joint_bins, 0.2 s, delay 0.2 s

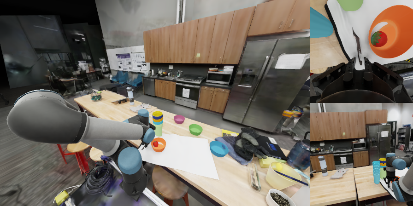R joints -192 -116 155 -124 -90 4, 220 91 35, -8 2 -100, -28 -96 0, 29. Camera -202 -306 678, 75 49 -44, 52 -85 -5

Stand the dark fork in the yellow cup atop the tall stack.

129 131 127 127 127 131 71
